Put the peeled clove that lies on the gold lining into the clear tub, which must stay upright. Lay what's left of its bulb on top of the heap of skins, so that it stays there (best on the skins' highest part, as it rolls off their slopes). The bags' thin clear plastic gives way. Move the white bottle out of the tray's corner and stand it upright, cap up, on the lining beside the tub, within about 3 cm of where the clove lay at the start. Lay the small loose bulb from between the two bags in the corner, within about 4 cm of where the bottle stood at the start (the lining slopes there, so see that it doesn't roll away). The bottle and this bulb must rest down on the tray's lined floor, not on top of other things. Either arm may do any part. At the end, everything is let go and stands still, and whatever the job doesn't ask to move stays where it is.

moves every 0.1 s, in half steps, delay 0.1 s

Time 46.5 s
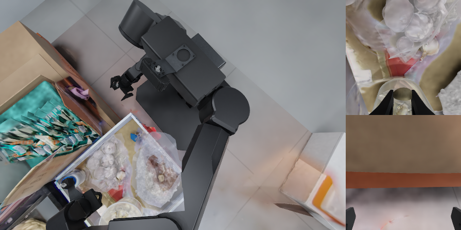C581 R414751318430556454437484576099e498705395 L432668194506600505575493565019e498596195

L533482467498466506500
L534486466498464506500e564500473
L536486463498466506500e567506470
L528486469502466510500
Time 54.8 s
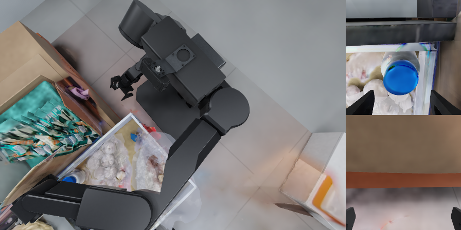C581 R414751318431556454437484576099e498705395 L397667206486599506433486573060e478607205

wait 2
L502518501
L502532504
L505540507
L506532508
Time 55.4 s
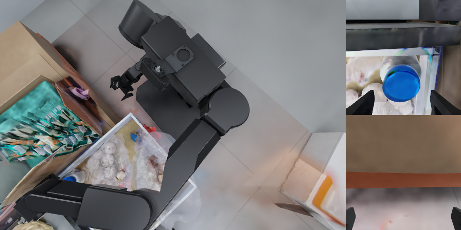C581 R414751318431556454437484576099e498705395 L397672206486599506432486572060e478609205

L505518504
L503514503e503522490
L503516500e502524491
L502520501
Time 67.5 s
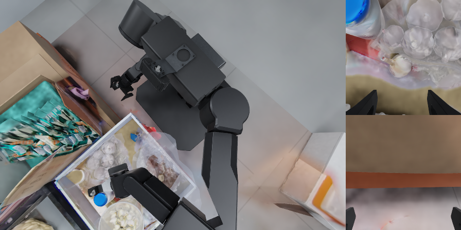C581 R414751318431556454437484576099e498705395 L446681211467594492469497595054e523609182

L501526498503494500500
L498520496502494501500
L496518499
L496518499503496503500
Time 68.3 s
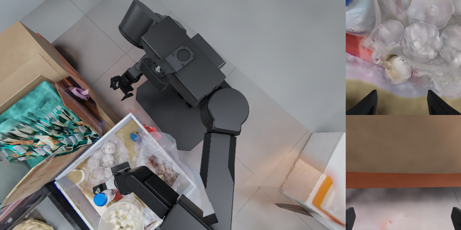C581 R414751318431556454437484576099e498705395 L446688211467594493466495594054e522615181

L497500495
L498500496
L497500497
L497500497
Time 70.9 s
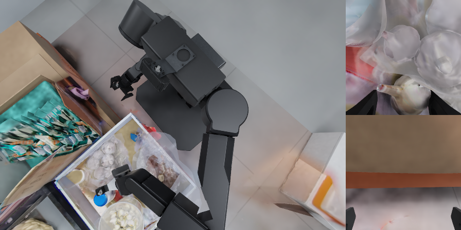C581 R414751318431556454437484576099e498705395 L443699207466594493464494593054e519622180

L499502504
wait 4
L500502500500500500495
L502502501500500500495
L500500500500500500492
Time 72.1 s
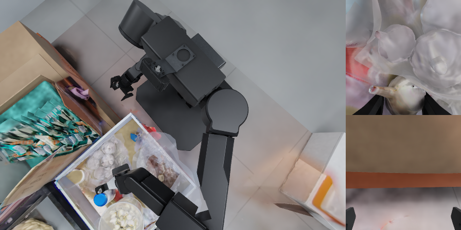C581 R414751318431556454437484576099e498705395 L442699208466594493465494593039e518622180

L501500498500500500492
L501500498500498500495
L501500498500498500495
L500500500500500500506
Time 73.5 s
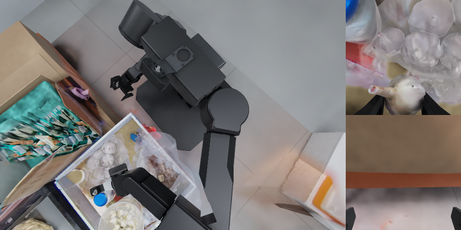C581 R414751318431556454437484576099e498705395 L442685210466594494467494594039e519615181

L416476495501506511500e458512507
L416490495502506510500e455524507
L447500492503500505500
L450502492503502505500
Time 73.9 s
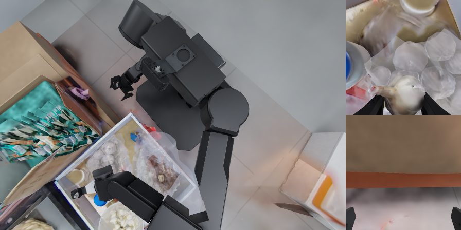C581 R414751318431556454437484576099e498705395 L428681210460592497471491595039e513615183

L433498493504506508500
L418500492504504508500
L443500494
L446504489501500506500
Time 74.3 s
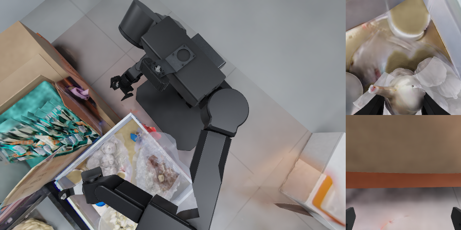C581 R414751318431556454437484576099e498705395 L416681210457590501476487596039e506618185

L435510490501504508500
L421516494502506510500e453538516
L451510496503502505500e471530510
L471524494504496501500
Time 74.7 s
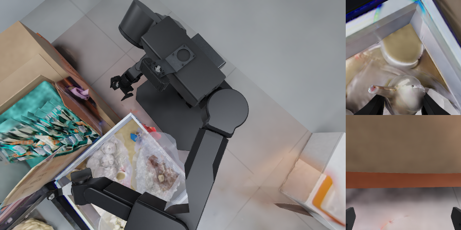C581 R414751318430556454437484576099e498705395 L405684209452588504481486597038e499622187

L475532495
L476542501
L481538505
L487522500
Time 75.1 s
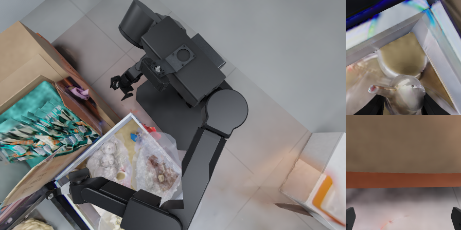C581 R414751318430556454437484576099e498705395 L401689209452588505481484597038e496625188

L491518495
L494520498
L494524501
L495524503
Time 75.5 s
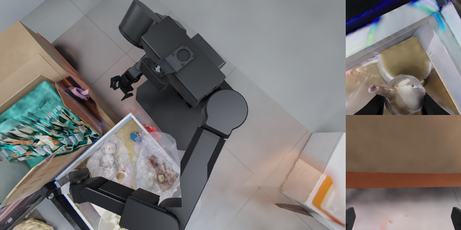C581 R414751318430556454437484576099e498705395 L400692208452588504480484597038e495627189

L493522502
L493522502
L493520502
L496514502
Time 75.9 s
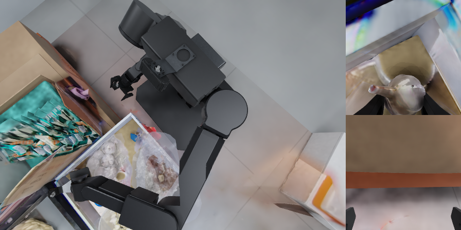C581 R414751318430556454437484576099e498705395 L399695209452588505480484597038e494629189

L499508502e500514500
L499506502e500512500
L498504506
L497498503
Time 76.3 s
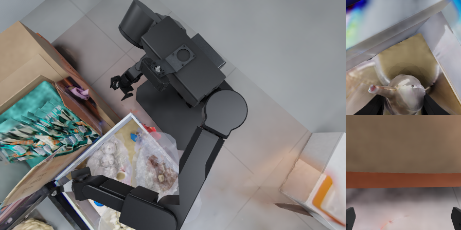C581 R414751318430556454437484576099e498705395 L399696208452588504480485597038e493631189

L496498502
L496498502
hold
hold
hold
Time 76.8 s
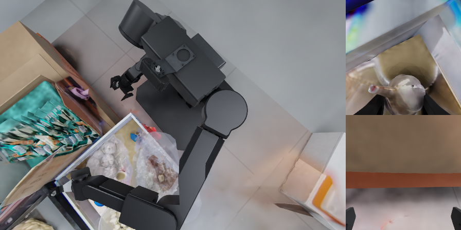C581 R414751318430556454437484576099e498705395 L399696209452588504480485597038e493631190

hold
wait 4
L500502500500500500514
L500500500500500500513
L500500500500500500508
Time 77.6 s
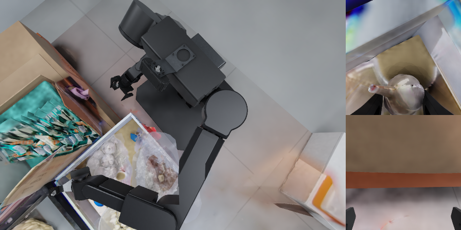C581 R414751318430556454437484576099e498705395 L398696209452588504480485597050e493631190

hold
hold
hold
L511482499
L520464498
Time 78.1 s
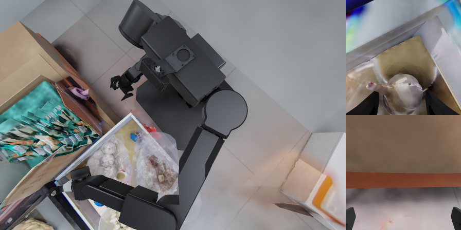C581 R414751318430556454437484576099e498705395 L399696209452588504480485597050e494630189

L534434497
L543408486
L546388486
L546384494
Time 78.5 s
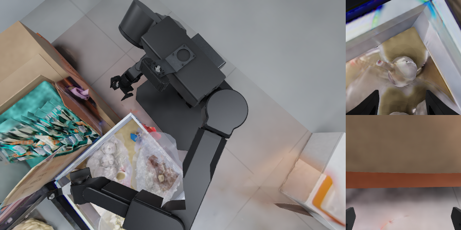C581 R414751318430556454437484576099e498705395 L406682208454589504479485597050e500623187

L545380499e558456483
L546380494e560460485
L526426493498500506500
L512468492
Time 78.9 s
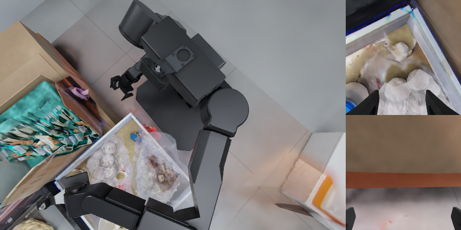C581 R414751318430556454437484576099e498705395 L413662208452588504480485597050e508616184

L507496498
L507502498
L505502497
L507502498
L507502495
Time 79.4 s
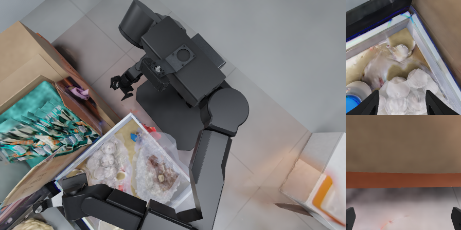C581 R414751318430556454437484576099e498705395 L413661208452588504481486597050e510614184

L505500494
L502500494
hold
hold
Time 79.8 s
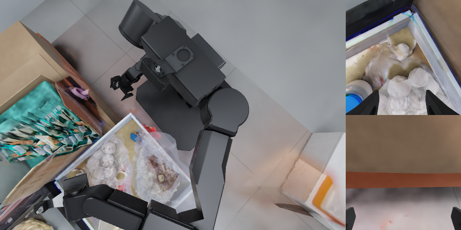C581 R414751318430556454437484576099e498705395 L414661208452588503480486597050e510614184

hold
hold
hold
hold
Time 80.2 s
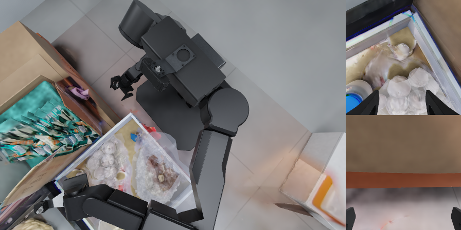C581 R414751318430556454437484576099e498705395 L414661208452588503480486597050e510614184

hold
hold
hold
hold
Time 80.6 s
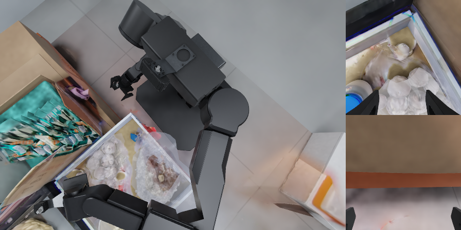C581 R414751318430556454437484576099e498705395 L414661208452588503480486597050e510614184

hold
hold
hold
hold
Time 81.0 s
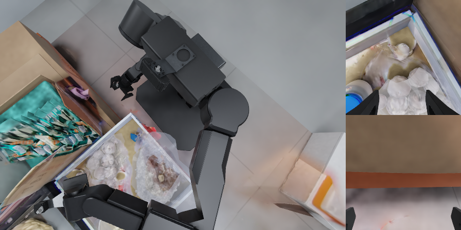C581 R414751318430556454437484576099e498705395 L414661207452588503480486597050e510614184

done
